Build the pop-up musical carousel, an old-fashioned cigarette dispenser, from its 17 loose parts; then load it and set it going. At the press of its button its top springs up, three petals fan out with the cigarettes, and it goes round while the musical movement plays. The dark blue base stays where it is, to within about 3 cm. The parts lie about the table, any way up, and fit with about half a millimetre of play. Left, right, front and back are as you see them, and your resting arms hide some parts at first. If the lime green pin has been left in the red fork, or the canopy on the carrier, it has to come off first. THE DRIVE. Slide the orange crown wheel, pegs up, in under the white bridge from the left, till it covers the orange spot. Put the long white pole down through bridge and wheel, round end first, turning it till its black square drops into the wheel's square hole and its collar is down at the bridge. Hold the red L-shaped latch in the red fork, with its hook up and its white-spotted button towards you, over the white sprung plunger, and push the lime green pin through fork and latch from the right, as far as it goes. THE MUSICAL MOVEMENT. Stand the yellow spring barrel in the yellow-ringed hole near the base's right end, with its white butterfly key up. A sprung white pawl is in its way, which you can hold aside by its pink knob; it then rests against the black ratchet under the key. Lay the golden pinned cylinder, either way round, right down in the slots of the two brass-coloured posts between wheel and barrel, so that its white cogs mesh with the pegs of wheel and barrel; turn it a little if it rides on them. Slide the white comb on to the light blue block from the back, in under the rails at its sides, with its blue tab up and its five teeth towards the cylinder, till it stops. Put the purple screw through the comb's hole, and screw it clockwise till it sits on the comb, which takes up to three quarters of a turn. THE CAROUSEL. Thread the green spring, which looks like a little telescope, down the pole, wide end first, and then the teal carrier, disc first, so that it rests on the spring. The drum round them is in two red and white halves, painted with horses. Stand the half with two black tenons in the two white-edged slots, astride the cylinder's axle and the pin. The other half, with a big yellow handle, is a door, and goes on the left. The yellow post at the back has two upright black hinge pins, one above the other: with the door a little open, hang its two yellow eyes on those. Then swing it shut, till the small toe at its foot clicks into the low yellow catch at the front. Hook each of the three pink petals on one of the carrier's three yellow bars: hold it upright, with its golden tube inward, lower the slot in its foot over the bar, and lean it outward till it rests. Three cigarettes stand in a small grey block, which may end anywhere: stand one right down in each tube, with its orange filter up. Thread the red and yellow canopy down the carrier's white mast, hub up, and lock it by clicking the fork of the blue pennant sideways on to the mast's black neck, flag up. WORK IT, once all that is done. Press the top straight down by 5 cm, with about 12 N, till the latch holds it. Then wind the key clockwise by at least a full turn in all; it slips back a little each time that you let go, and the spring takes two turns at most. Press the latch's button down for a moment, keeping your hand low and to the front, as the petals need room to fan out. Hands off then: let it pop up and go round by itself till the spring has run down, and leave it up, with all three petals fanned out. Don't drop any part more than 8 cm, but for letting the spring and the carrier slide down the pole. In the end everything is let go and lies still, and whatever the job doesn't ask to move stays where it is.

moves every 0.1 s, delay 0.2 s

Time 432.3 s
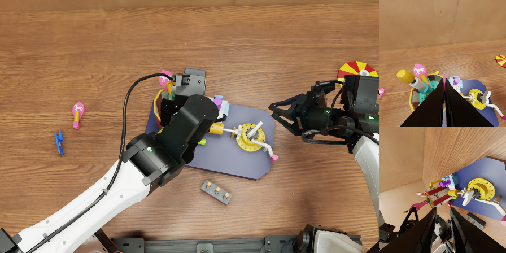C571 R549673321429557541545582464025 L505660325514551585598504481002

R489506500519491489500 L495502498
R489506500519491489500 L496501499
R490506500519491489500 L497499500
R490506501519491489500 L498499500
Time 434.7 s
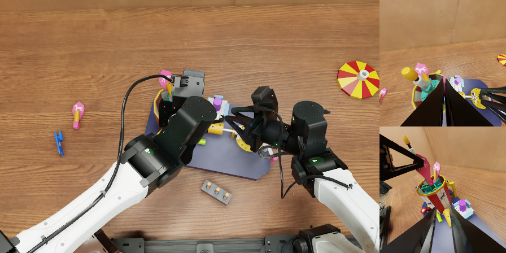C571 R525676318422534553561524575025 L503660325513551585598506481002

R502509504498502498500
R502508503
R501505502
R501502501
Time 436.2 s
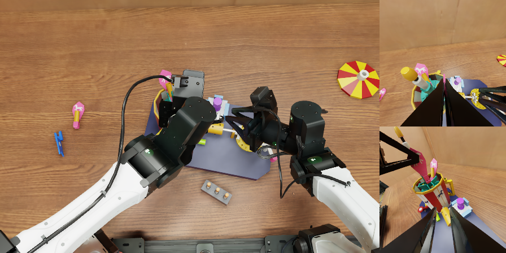C571 R526678319424536554563524574025 L503661325514549586598505482002

L501506498
L502503499
L502502499
L502500499
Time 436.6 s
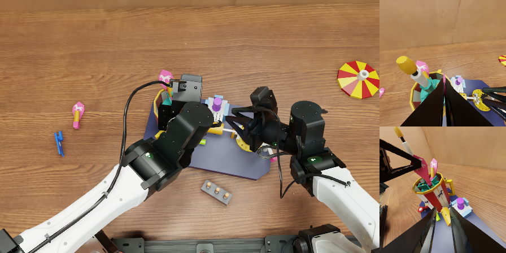C571 R526678319424536554563524574025 L503664325513549586598505483002

L502500499
L502500499
L502500499
L502500499
L502500499
L502500499
L502500499
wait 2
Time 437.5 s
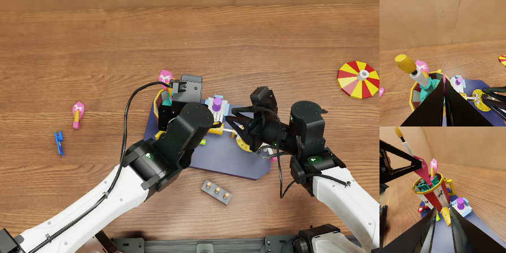C571 R526678319424536554563524574025 L503664325513548587598505482002

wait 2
L500501500
L501502500
L500504499
L500505499
L499506499
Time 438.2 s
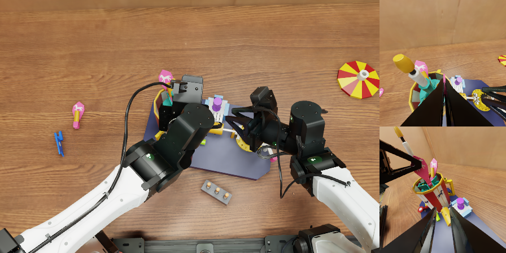C571 R526678319424536554563524574025 L503664324513548587598505482002

L500506498
L500508499
L500509499500499500498
L499510500
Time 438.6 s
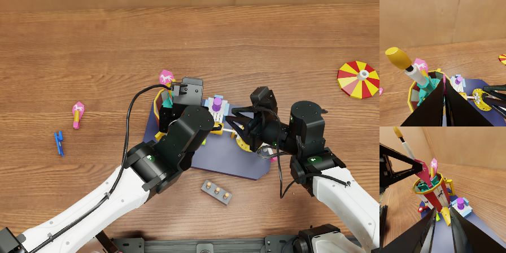C571 R526678319424536554563524574025 L503666324513548587598505482002

L499511500
L500509500
L500507500
L500506500
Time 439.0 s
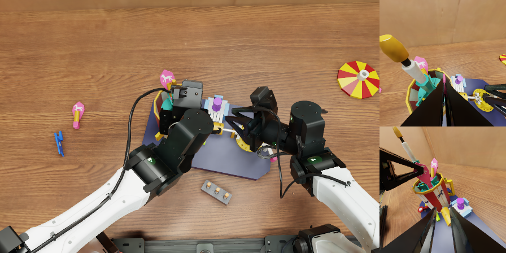C571 R526678319424536554563524574025 L503667324513547587598505482002

L500506501
L500506501
L500506501
L500506501
L500505500
L500503500
L500503500
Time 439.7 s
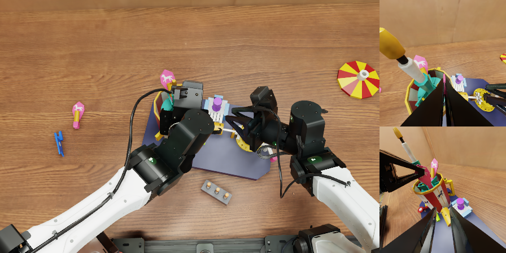C571 R526678319424536554563523574025 L503668324513547587598506482002

L500502500
L500502500
L500502500
L500502500
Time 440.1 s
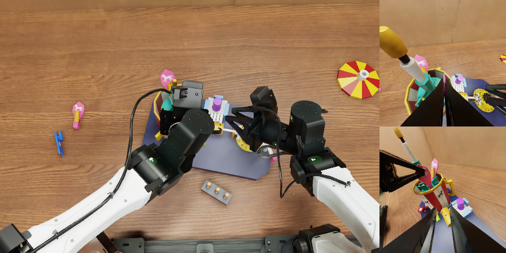C571 R526678319424536553563524574025 L503668324513547587598505483002

L500502500
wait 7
L502501499500501504498
L505501499501502509498
L507500499502502512498
L507499499502503515498
L509500498502503519498
L511500498503502521498
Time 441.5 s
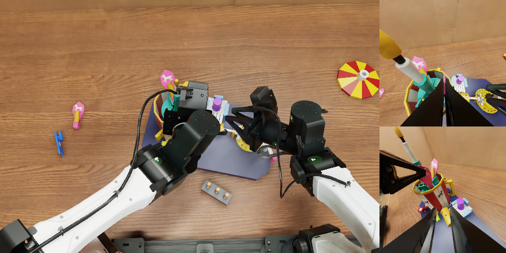C571 R526678319424536553563524574025 L505668324509546588597514483002

L508500498503501517498
L507500498502501515498
L507500499502501515498
L508501499502501516498
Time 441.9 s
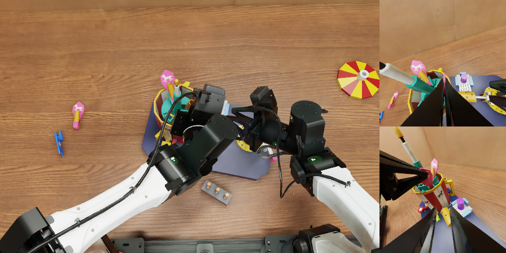C571 R526678319424536553563524574025 L508669323501545589593533483002

L508501498502501517498
L508502498502501517498
L506501499502501513498
L504499500501501507498
